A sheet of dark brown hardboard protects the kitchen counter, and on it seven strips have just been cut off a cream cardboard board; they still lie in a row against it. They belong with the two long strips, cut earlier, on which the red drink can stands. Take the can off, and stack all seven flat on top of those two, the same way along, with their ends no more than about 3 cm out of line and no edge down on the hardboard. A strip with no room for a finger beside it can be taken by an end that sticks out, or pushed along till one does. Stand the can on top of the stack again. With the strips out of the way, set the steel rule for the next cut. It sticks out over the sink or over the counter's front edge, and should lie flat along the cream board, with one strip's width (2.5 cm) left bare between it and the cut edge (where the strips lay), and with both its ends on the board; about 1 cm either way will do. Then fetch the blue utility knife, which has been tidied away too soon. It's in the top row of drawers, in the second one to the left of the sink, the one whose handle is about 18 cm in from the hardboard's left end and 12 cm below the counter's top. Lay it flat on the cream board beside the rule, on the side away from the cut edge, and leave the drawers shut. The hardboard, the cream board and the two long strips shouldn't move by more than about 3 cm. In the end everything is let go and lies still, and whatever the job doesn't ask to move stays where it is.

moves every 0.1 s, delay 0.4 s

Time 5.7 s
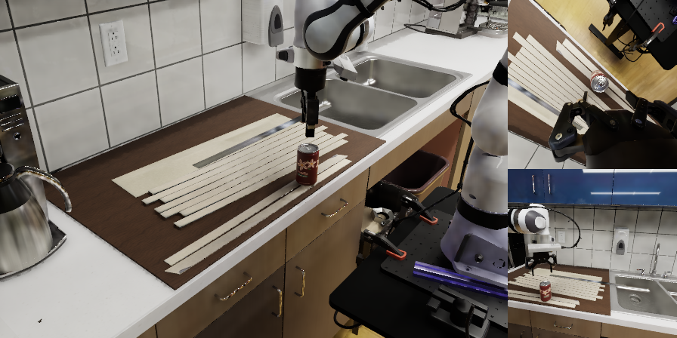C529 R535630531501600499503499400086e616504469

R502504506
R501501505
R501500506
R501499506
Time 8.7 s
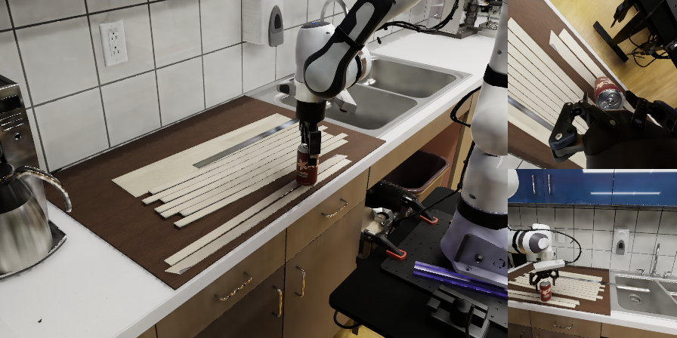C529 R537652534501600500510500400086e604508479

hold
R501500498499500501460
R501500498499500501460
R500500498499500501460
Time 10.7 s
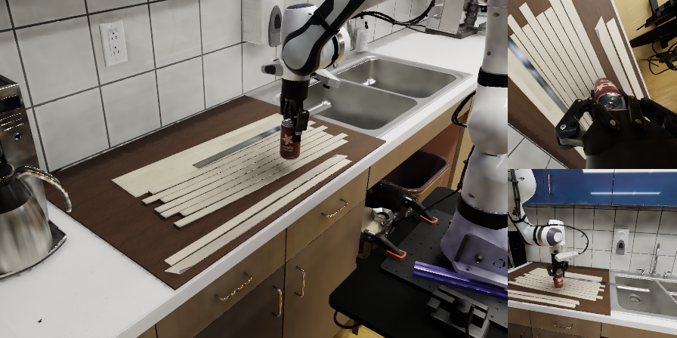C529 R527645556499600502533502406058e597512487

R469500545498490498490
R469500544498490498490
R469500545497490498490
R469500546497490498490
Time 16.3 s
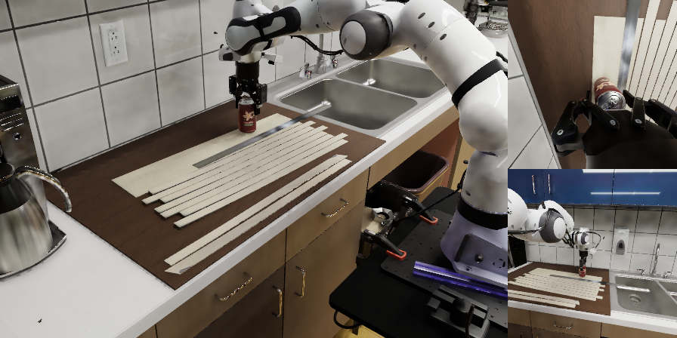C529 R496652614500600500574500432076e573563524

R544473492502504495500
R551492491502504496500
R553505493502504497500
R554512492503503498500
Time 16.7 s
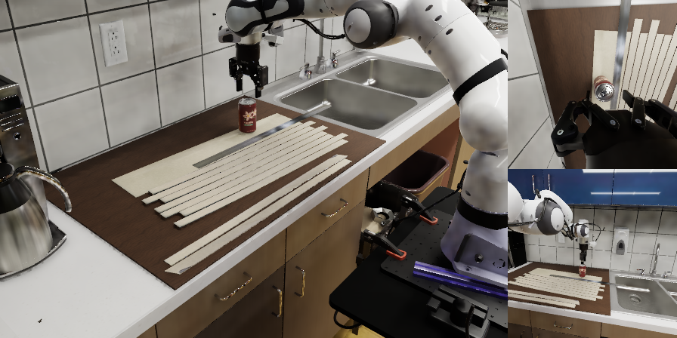C529 R498636615502600504574501433076e575555522

R554516492503503499500
R553516491503502499500
R552515491503501499500
R551515492503501499500
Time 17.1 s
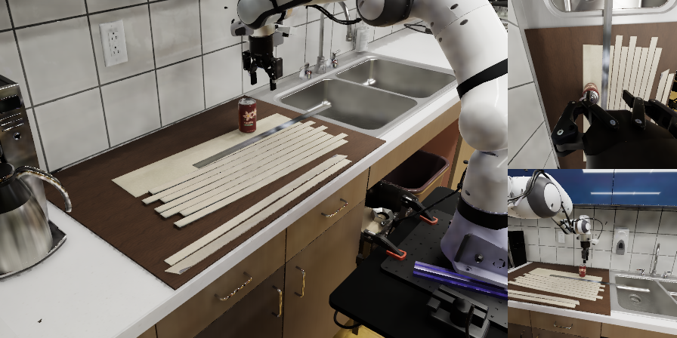C529 R513633614507600505573498432076e580542518

R551515493503501500500
R550515493504501500500
R550515494504501500500
R549515494504501500500
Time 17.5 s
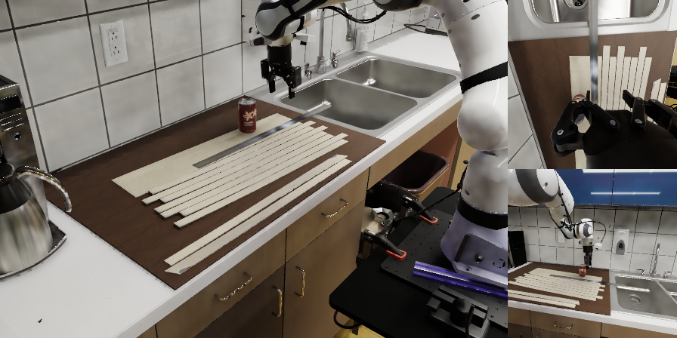C529 R527639612510599506572497431076e586534515

R548514494504501500500
R547516495504501499500
R546518496504502499500
R542518497504502500500
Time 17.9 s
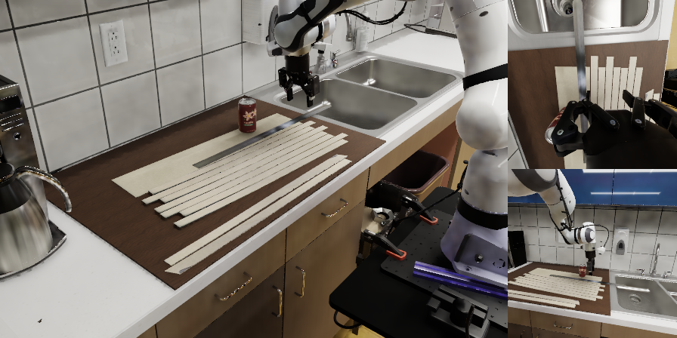C529 R539645611511599508572497430076e590530514

R531512499504501501500
R525512500504501501500
R519511501504501501500
R516510502503501500500
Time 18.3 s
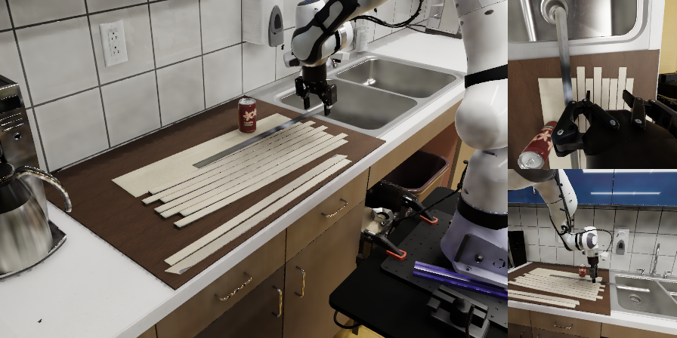C529 R553651609514599510571497430076e593527512

R515510503503502500500
R513508505503502501500
R511507506503502501500
R510507507503502501500
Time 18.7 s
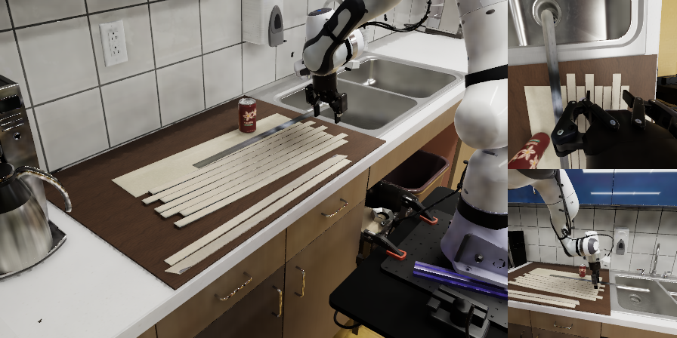C529 R560657607515598511571497430076e595526512

R509507507504502501500
R508508508504502501500
R508509508503503501500
R506507508503503501500
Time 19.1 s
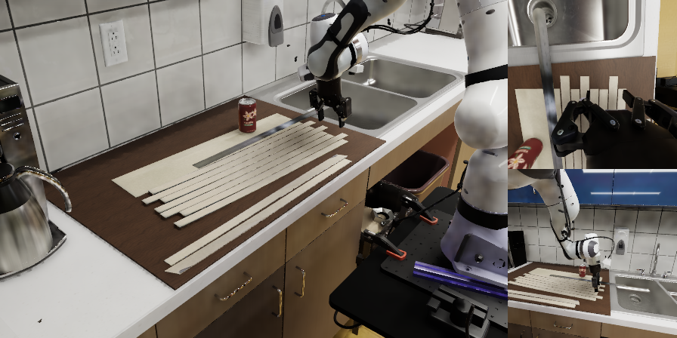C529 R564659606516598511571497430076e595526513

R504504509503503501500
R503503509503503501500
R503502510503503501500
R503502510503503501500
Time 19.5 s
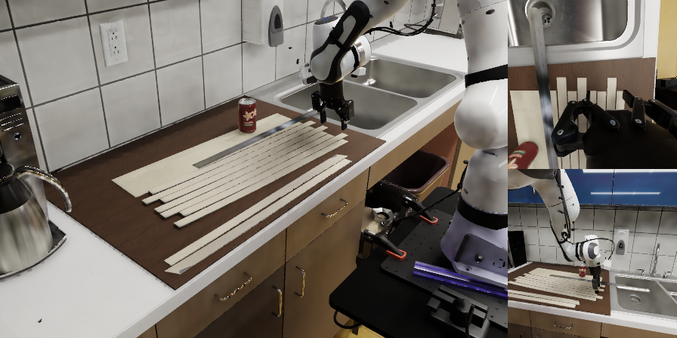C529 R565661606516598512572497431076e595526513

R503502510503503501500
R502502508503503501500
R501502505
R500501503
hold
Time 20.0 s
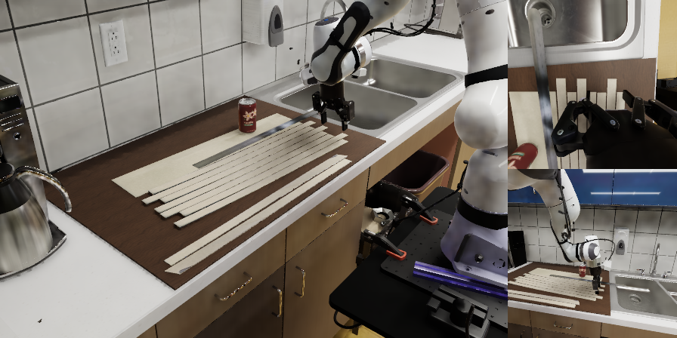C529 R566661607516598513571498430076e595527513

hold
hold
hold
R499499500500500500460
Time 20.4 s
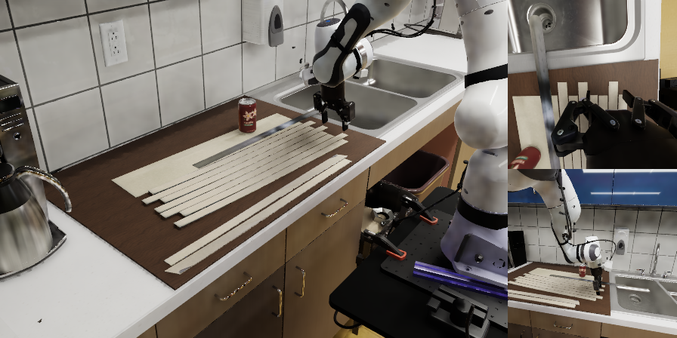C529 R566662608515598515570500429076e595527514

R499499500500500500460
R499499500500500500460
R499499500500500500460
R499499500500500500460
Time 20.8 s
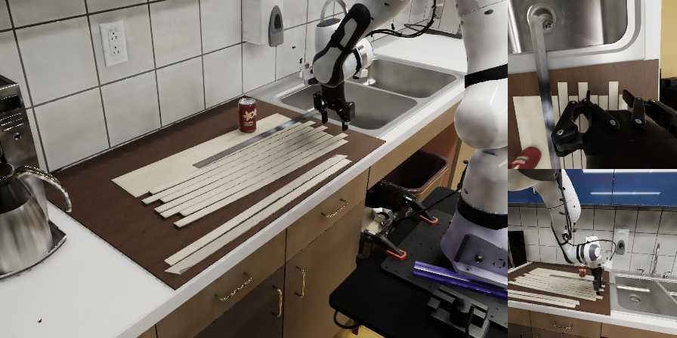C529 R566662608515598515570500428075e595527514

R499499500500500500460
R500499500500500500463
R500499500500500500472
R500499500500500500482
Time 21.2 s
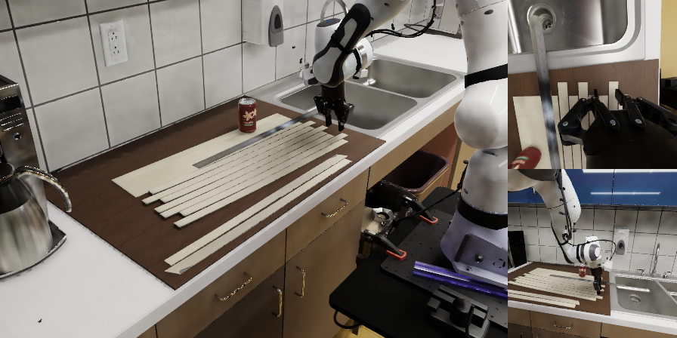C529 R566662608515598515570500428036e595527514

R500499500500500500491
hold
hold
hold
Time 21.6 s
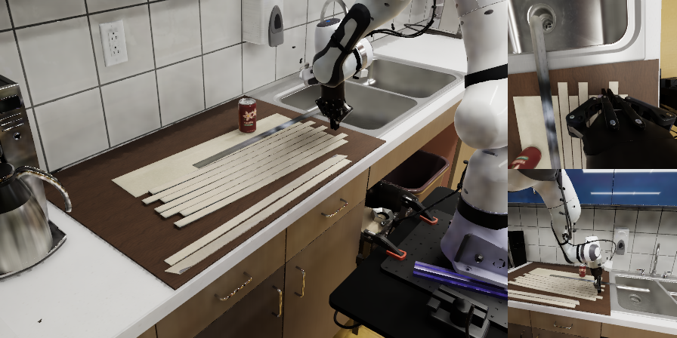C529 R566662608515598515570500428004e595527514

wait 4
R501504501
R503508502
R503508502
R504511503
R504513504
R504515505
R503514505
R502514505
R501513505
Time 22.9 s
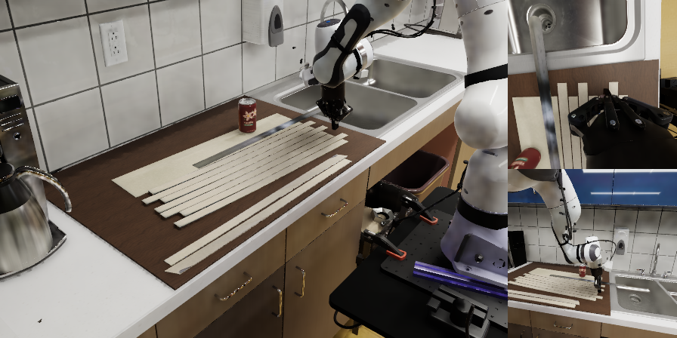C529 R567663608516598515570500428000e595528514

R501511505
R501509506
R501507506
R501506506
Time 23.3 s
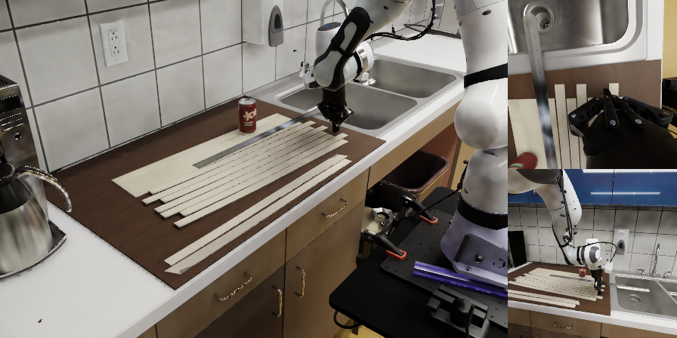C529 R567665608516598514570499428000e595529515

R501506505
R501506505
R501506504
R500504503
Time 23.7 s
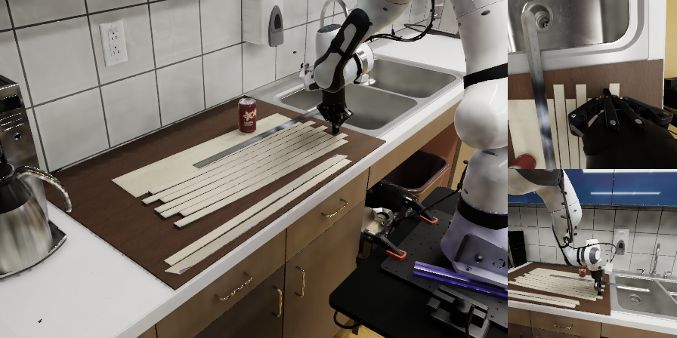C529 R567666608515598514570500428000e595529515

R499502502
hold
hold
hold
hold
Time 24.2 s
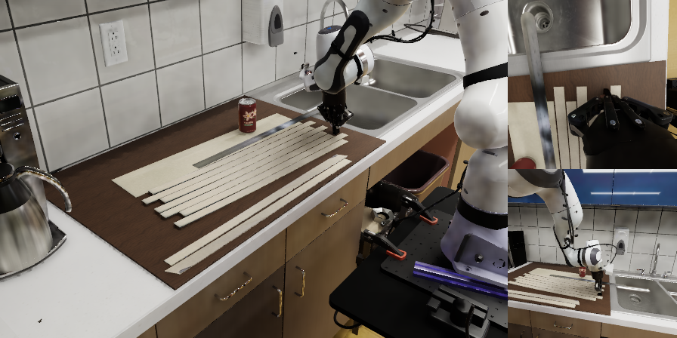C529 R568667609515598515570500428000e594530516

R500503499
R500505499
R500505499
R500505499
R500505499
R500505499
R500505499
R500505499
R500505499
R500505499
R497502497
R495499495
R493499492
R491499490
R490499488
R489499487
R489499485
R489499484
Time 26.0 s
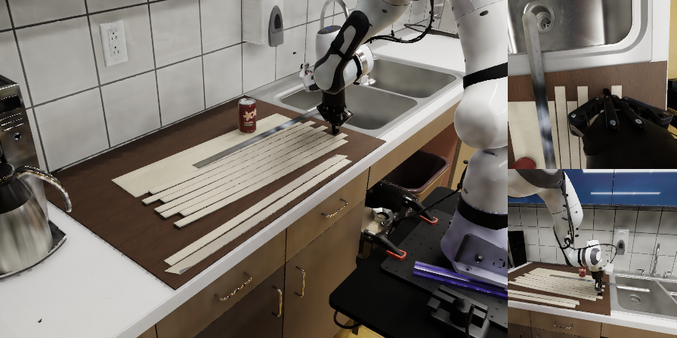C529 R567667609515598515570500429000e594530516

R489499483
R490499482
R491499481
R491499480
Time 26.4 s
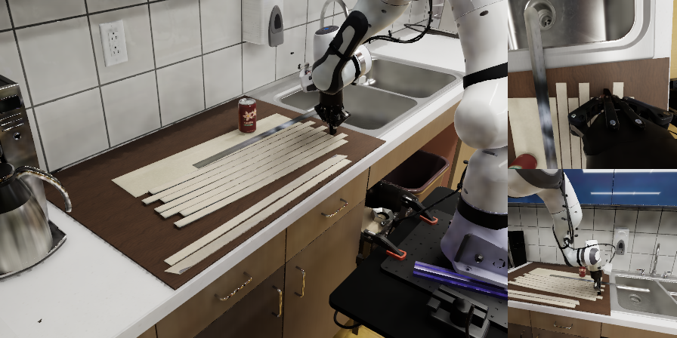C529 R565667609515598515570500429000e594530516

R494499481
R494499480
R494499479
R495499480
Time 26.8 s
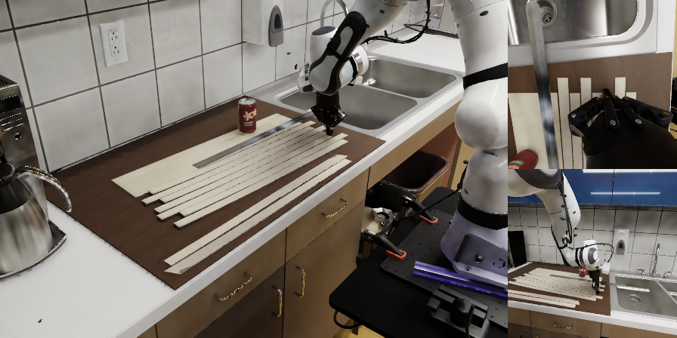C529 R562667607515598516571501429000e593530516

R496499480
R497499481
R498499482
R499499482
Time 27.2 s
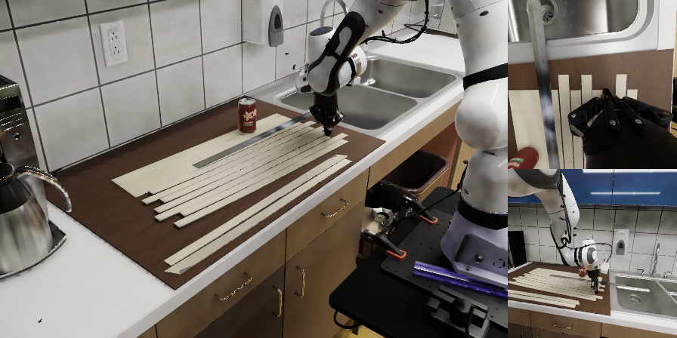C529 R561667606515598516571501429000e592530515

R499499482
R499499484
R500499486
R501499487
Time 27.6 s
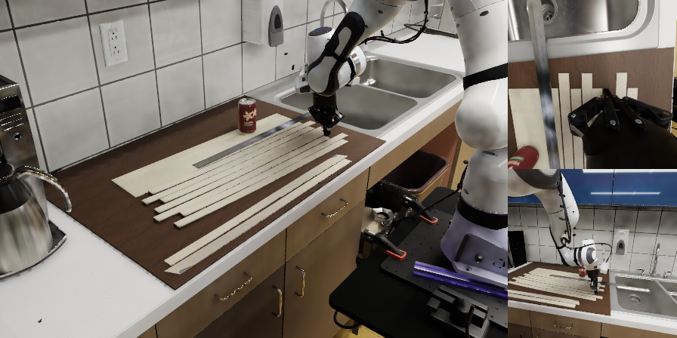C529 R560667606515598516570501429000e592530515

R502499489
R502499491
R502499492
R502499493
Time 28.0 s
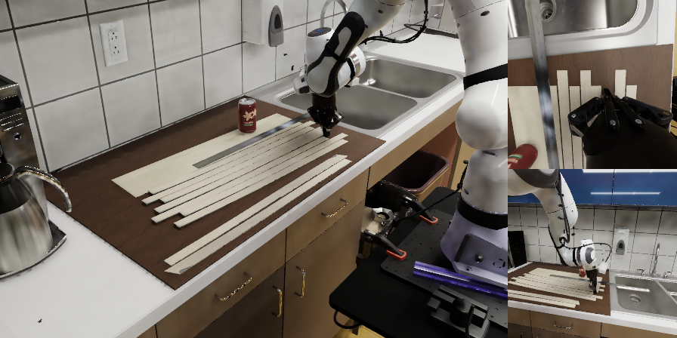C529 R559667604515598516570501429000e592529514

R502499495
R502499498
hold
hold
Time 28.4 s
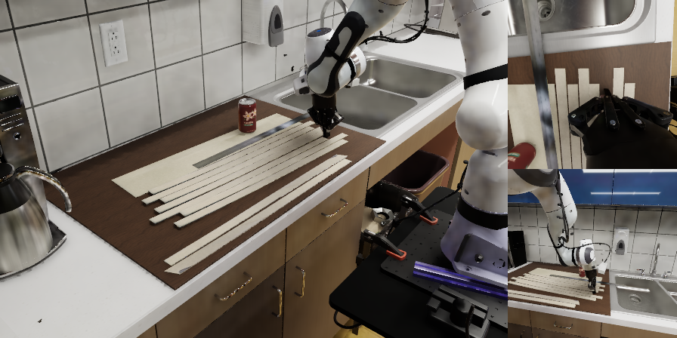C529 R559667603515598515570500429000e592529514

R501499502
R501499502
R502491502498501502538
R503482502496501504538
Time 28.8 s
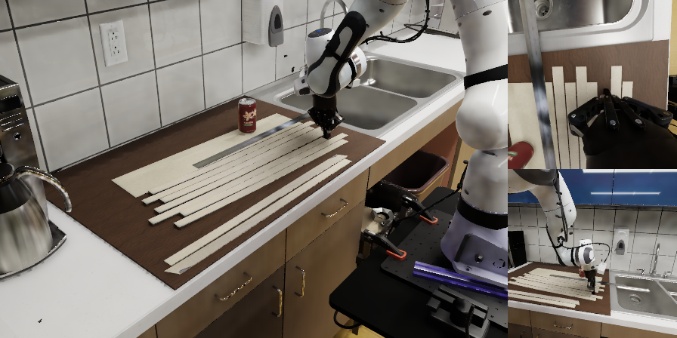C529 R560667601515598515570500429000e592528513

R513480506493500506536
R520478509492498507527
R524480511493497507518
R519484510495497506510
R513491508495497505500
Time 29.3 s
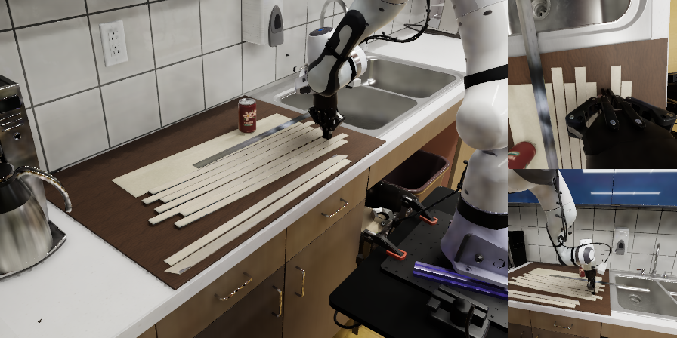C529 R560666601514598513568500427015e593528513

R508495505495497505500
R506498505495497505500
R506498507496497505500
R506498508497497505500
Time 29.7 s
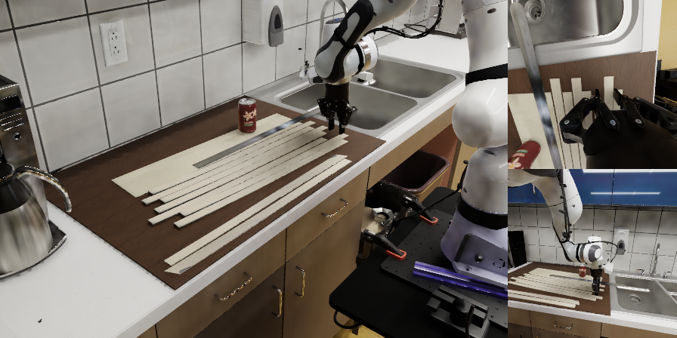C529 R568662603508599507568499427038e599526514

R506499509497497504500
R505500509497497504500
R504500509497497504500
R501500509497498503500
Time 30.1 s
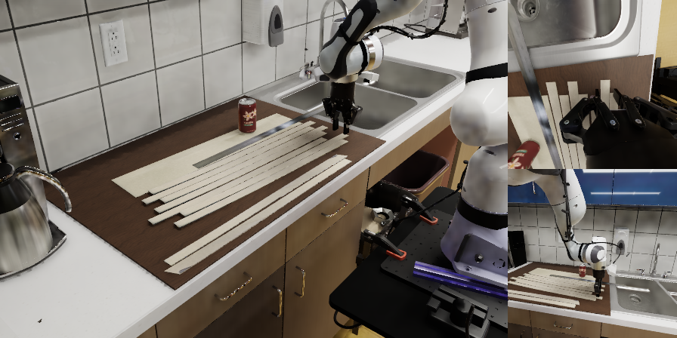C529 R570663603505600503568499427038e602525515

R499499509498498503500
R496499509499497502500
R495498510499497502500
R496498510499497502500
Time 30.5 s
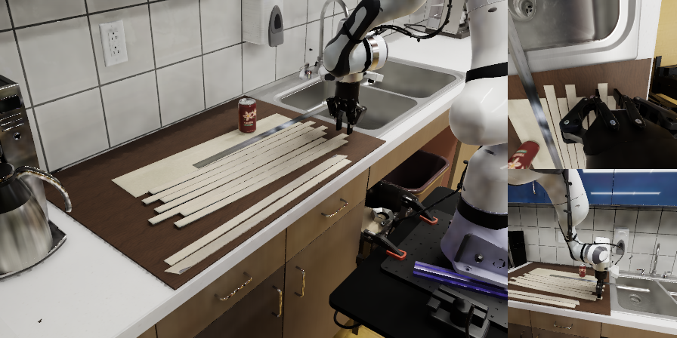C529 R573663603502600501568499427038e604526516

R497498510499498502500
R498499510
R498500508
R498501505
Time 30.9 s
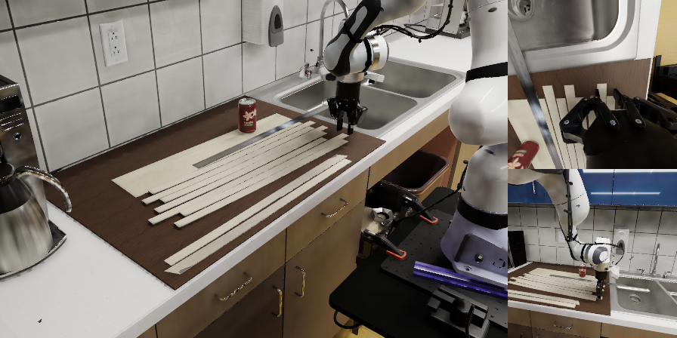C529 R573663603502600500569499427038e604526516

R498501502
hold
hold
hold
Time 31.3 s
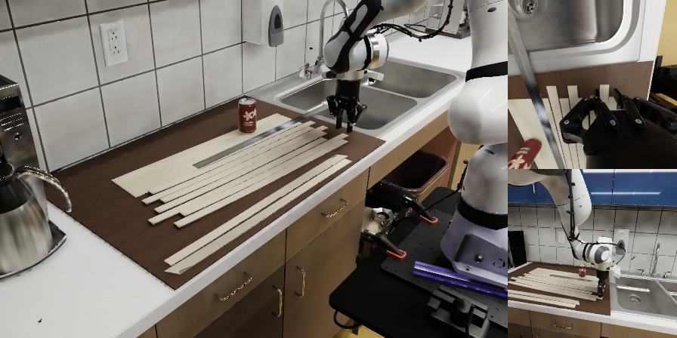C529 R573663605501600500570500428038e605526517

hold
hold
hold
hold
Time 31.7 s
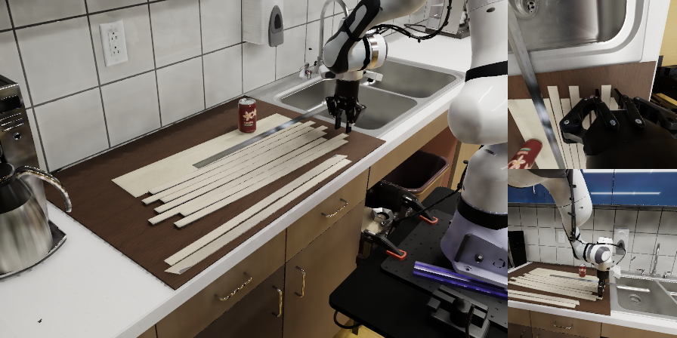C529 R572663606500600499570499428038e605527518

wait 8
R501503498
R501506498
R501509497
R501512497
R501512498
R501513500
R500515502
R500513503
R499511503
R499509505
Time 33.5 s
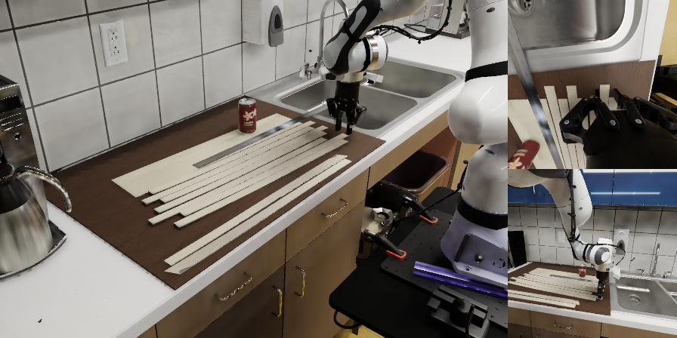C529 R573664604501600498570499428038e605527518

R499508505
R499508505
R499508505
R499507504
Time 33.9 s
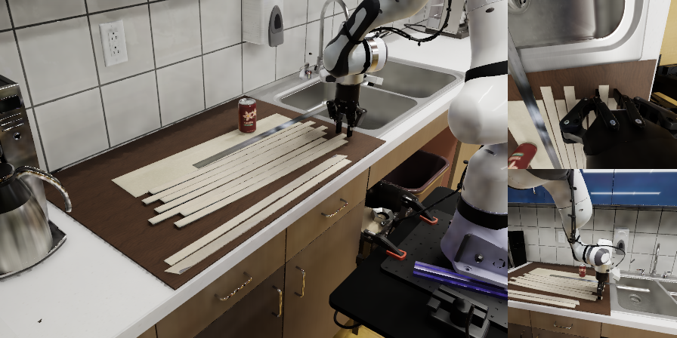C529 R573666603501600497570498428038e605528518

R500505503
R500503502
R500500500
hold
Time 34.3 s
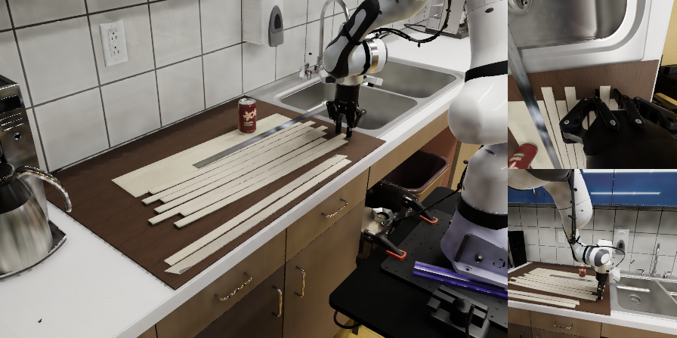C529 R573667604500600499570499428038e605528519

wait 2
R500500499500500500462
R500500499500500500462
R500500499500500500464
R501501497499500500474
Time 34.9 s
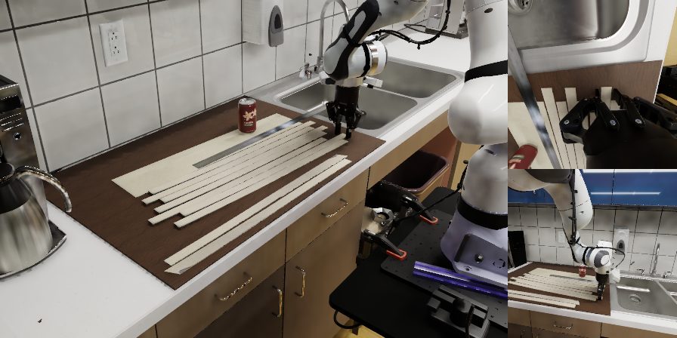C529 R572668605500600499570500428038e604529519

R501501497499500500476
R501501497499500500476
R501501497499500500476
R501501497
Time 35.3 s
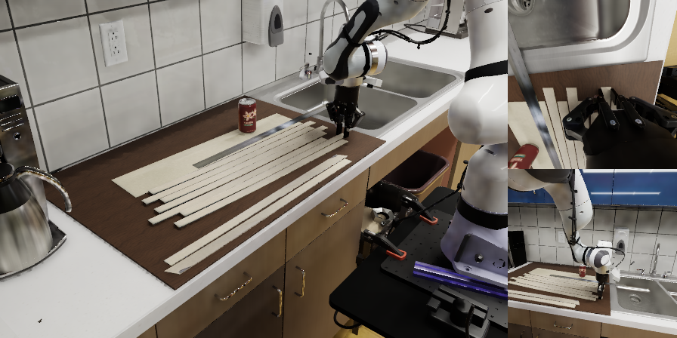C529 R572668605500600500570500428024e604528519

R501501497
R501501497
R501501497
R501501497
R501501497
R501489494
R500478490498500501490
R497478475
R494478464
R491480456500498501490
R489482453
R488483453502498501490
R488484454503498501490
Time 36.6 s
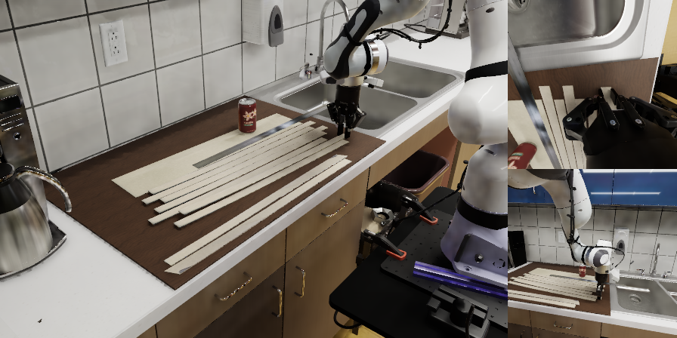C529 R572667601500600498570499428024e605527517

R488485454504498501490
R489485457504499501490
R490485462504499501490
R491485473504499501490
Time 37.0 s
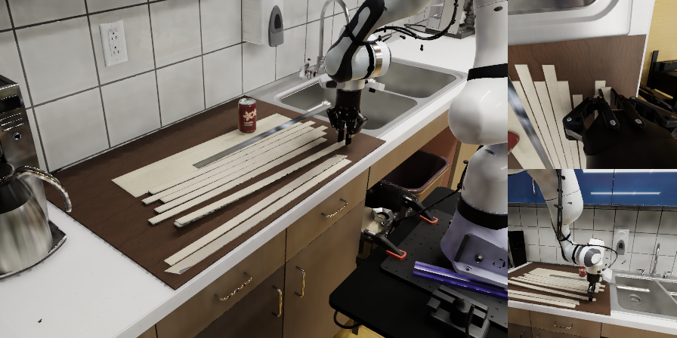C529 R570665585500600495572496430024e605521510

R492486480504499501490
R492488485504499502490
R492489488504500502490
R491490491504500502490
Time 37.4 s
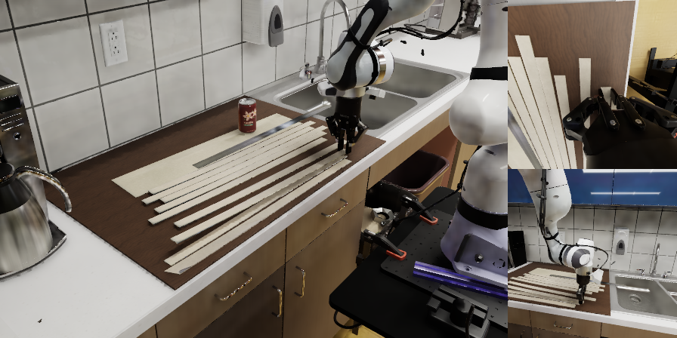C529 R568665573501600495573496431024e606517504

R491489496504500502490
R491491500504500502490
R491493502504500502490
R491494503504501501490
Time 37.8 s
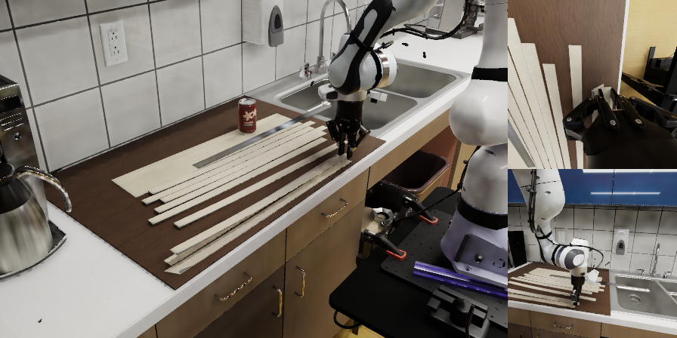C529 R568665566501600495574496432024e606515500

R491496504504501501490
R490498506504500501490
R491498508504500501490
R492497509504500501490
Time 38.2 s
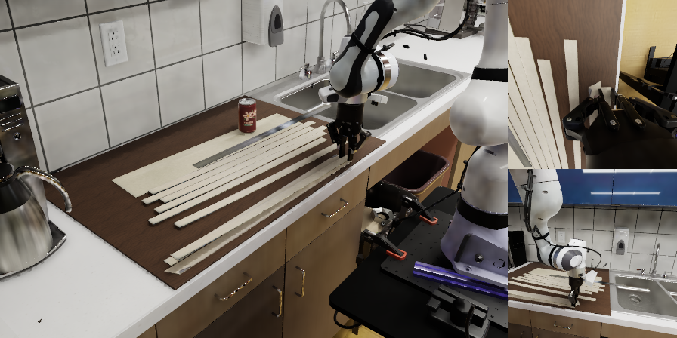C529 R568666563500600495574496433024e606514500

R492496510503500501490
R492496510503500501490
R492496510503499501490
R492496510503500501490
